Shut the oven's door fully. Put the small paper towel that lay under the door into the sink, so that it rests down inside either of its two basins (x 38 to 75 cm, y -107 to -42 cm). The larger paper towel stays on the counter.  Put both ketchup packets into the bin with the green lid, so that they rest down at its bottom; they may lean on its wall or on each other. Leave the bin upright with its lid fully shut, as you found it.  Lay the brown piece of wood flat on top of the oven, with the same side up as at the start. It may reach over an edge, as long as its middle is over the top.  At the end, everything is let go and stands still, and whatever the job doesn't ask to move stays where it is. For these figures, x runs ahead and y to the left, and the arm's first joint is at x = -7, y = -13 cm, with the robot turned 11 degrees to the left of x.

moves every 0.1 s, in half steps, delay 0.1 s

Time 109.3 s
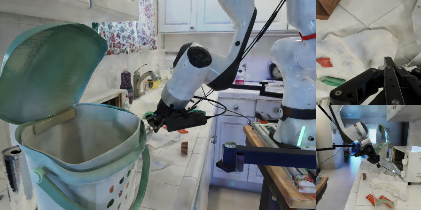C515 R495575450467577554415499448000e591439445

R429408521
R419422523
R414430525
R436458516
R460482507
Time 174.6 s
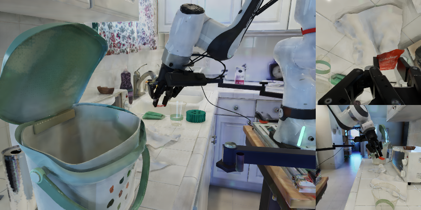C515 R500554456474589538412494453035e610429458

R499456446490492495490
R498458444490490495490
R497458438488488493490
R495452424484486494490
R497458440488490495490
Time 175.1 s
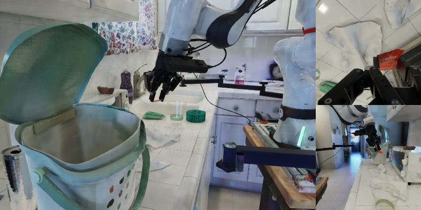C515 R497547443474593527415491449035e613429457

R497456438486488496490
R498456434484486494490
R494454423481484493490
R497460438486486496490
R496460437484484496490
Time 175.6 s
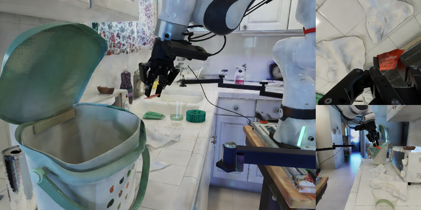C515 R494540429474596514418485444035e614429456

R496462430482482495490
R494458421478480496490
R494466437484484496490
R491468434484482496490
R489472426482482497490
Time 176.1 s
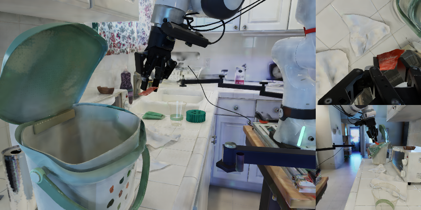C515 R492533416474597499424479439035e614429456

R486470415480480495490
R487478433486484496490
R480482431490486495490
R476486426494488493490
R471486413494490493490
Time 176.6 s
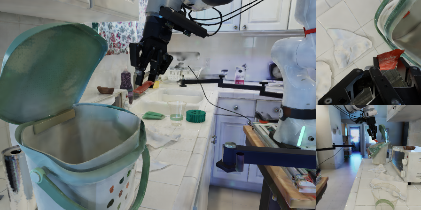C515 R490528403475596486429472435035e611429454

R475490428496492495490
R472492425498494494490
R468492424500494492490
R463490415502496491490
R469492428500498492490
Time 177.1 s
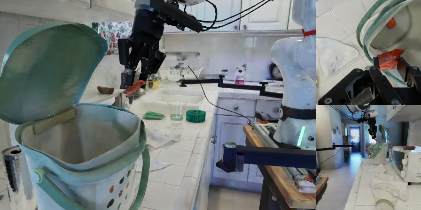C515 R485526390478596483431472433035e604432449

R466494425502500491490
R463496423504502491490
R458492414504502491490
R465494429505502494490
R461506430505502494490
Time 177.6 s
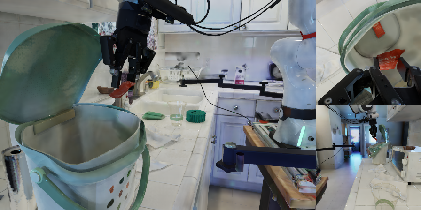C515 R479525375482597483431475432035e595437442

R459516431507502494490
R454524426508502493490
R461518443507504496490
R464540454508504498490
R467558466508502498490
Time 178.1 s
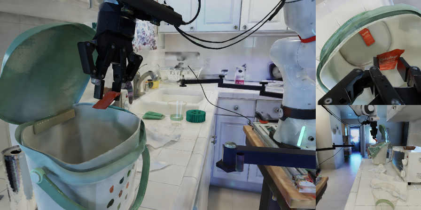C515 R474529362485597483431478432035e586446435

R471574471508502498490
R475558478506502500490e472542467
R476562482e475538470
R476566482
R478574481
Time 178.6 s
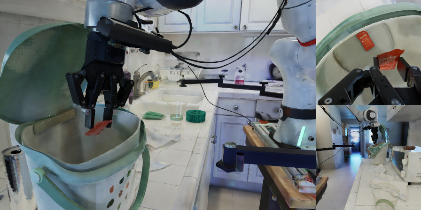C515 R470542358487598486430481431035e579453430

R479560485
R480564487
R477568486
R477578484
R479562485
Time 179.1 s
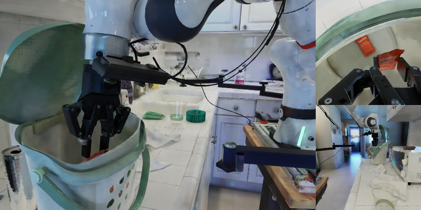C515 R468556356487598486430481431035e575460426

R479564483
R480558483
R480552483
R481548485
R483538484
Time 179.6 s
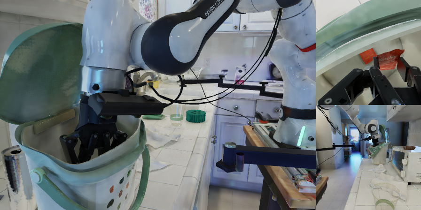C515 R466569355487598486430481431035e571467424

R484526488
R486518487
R487514489
R488512489
R488514489
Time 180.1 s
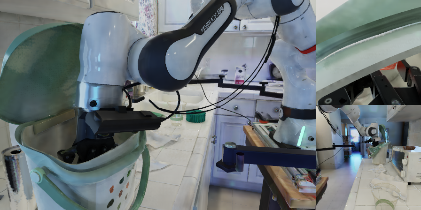C515 R465576354487598486430481431035e569471422

R491514490
R491514490
R491510490
R491504492499502502515
R491498492499502502515
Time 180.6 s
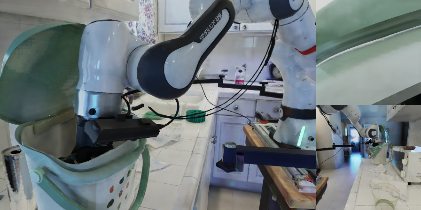C515 R464579353487598486430481431035e568473422

R491494492499502502515
R494494493499502502508
R494494493
R496496495
R499498496
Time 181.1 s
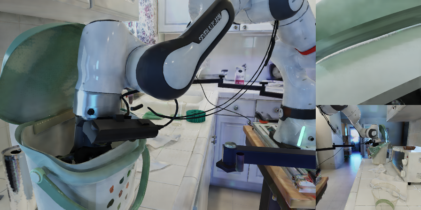C515 R463579353486598486430480431050e568474421

hold
hold
hold
hold
hold
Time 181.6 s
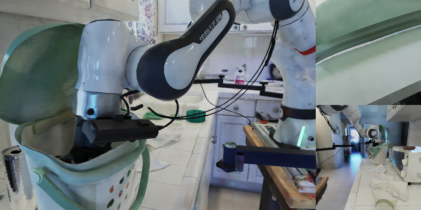C515 R463579352486598486430480432050e568474421

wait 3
R508452506
R514406513
R523362521502500499460
R536334529503500497460
R548326538505500494460
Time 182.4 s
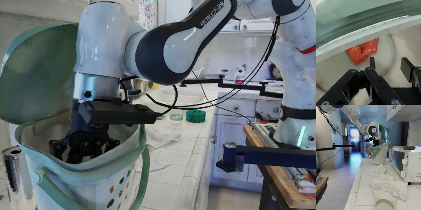C515 R462568352483597485430477432041e570469423

R556330544505500494464
R557340546504496499474
R555346547505492503484
R551350548505482511495
R547350549507474519500
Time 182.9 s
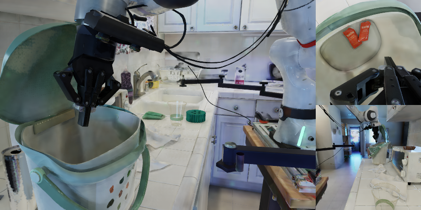C515 R465535354481597483431474432000e579454428

R544350550510468526500
R540350551509464531500
R537350548508462535500
R534352544509460537500
R522360548509462537500
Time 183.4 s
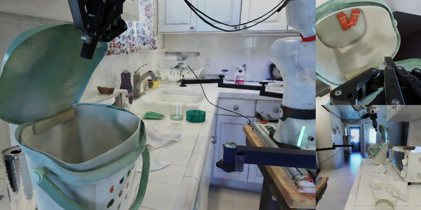C515 R467504358467592478450463421000e591442436

R510364549508462535500
R478410554508472527500
R451452554507480517500
R440488544507486510500
R424506532506490505500
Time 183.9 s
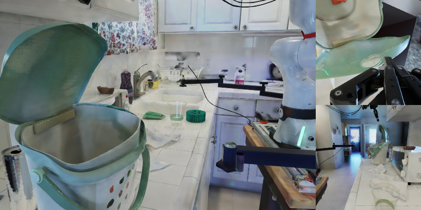C515 R464483366455585473470457415000e597436442

R411510524505492503500
R411510517502492501500
R423530514504494501500
R437548512504494499500
R458566506504494499500
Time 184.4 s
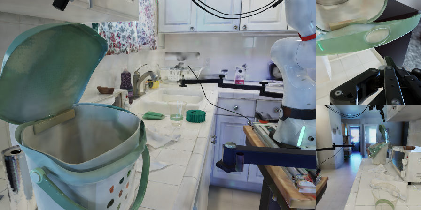C515 R450486371453584473472457414000e589441441

R471576502502494499500
R510562493502494501500
R548550486502494501500
R568532484502494501500
R591526484504494499500
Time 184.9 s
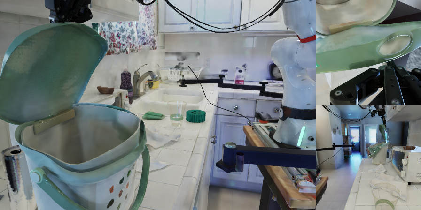C515 R447498370454585473473458414000e586444439

R604526486505496496500
R604528493505498496500
R605540495507498494500
R603550497508498493500
R594552500508498493500
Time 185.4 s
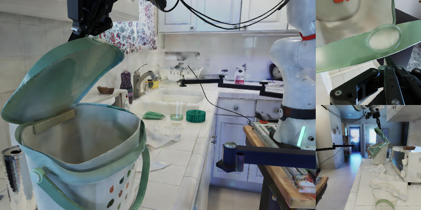C515 R460504364457586472473458413000e592439440

R587560500511498495500
R584566501511498495500
R575564501511498495500
R570572503509498495500
R563576503509498495500
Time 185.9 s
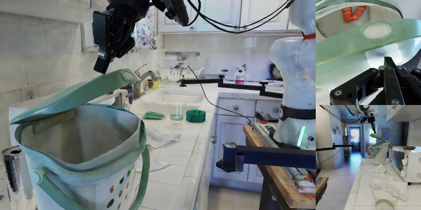C515 R473515361461589475471463412000e597437440

R556568505509498495500
R547568505509498495500
R539566505507498496500
R528558504508498498500
R520556505506498498500
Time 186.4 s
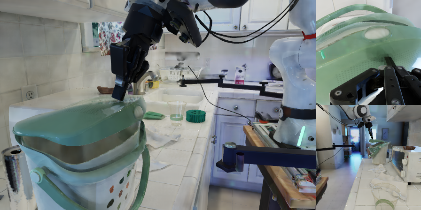C515 R480528361466591478469467411000e597437439

R515548502506496500500
R513542502506496500500
R511532501506496500500
R511528501504496501500
R509524502
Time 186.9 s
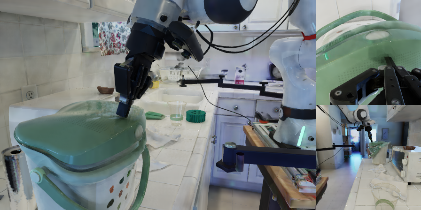C515 R481536361468592479468469411000e595439437

R509524502
R509524502504498501500
R509524502
R509520502
R509514502504496501500
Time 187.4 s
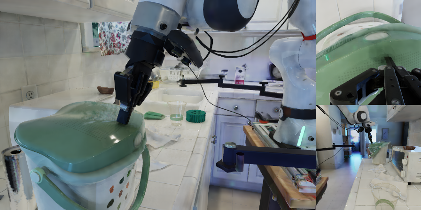C515 R481539361468593480467469411000e594440437

R509510502504496501500
R509510502504496501500
R509510502504496501500
R509510502504496501500
R509510502
R507508504
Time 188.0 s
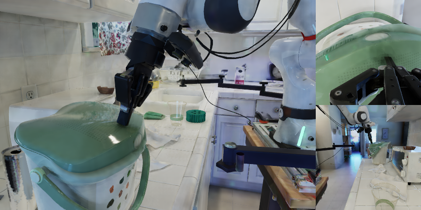C515 R482540361468593480469470410000e594440436

R506508505
R506508505
R506508505
R506506505
R514462513
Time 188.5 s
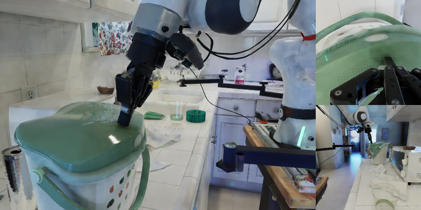C515 R482540361468593481469470410000e594439437

R520418519
R538422543
R552432566
R566458585
R561476574
R561488574
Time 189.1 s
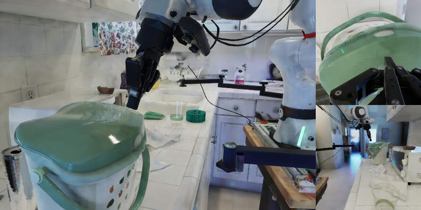C515 R487533368468593482468471410000e601435442

R559490575
R561494580
R548490565
R537494570499504496540
R529500577500508492540
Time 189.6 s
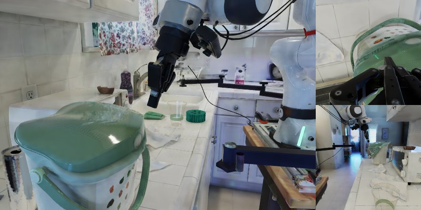C515 R496536381469594484467473409001e609431448

R521508586501512489537
R516504568500510492527
R511510568501512487517
R507516567501514483508
R501524575503518480500
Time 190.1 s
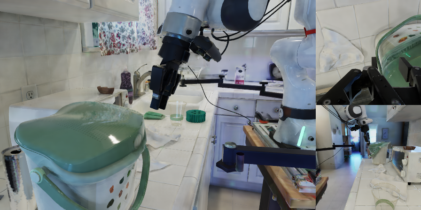C515 R499542394473596488460478411040e611430451

R496516559501516483500
R493526556501516483500
R493536554501518483500
R490546559503520480500
R489536547501518483500
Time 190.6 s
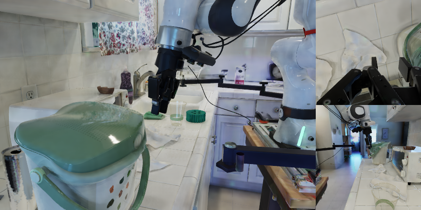C515 R500549407481598494449485415040e609430452

R484540546499518484500
R482542547499518484500
R481546549501518483500
R480536539500516485500
R478532531500514485500
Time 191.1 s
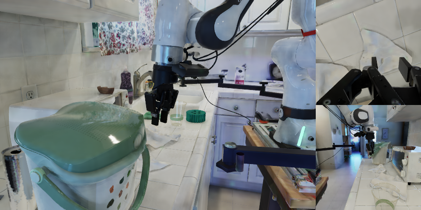C515 R500560418490599499440493420040e602433451

R478526525499512488500
R479520521499512488500
R480516518497510490500
R481510514498510492500
R482504509498508492500
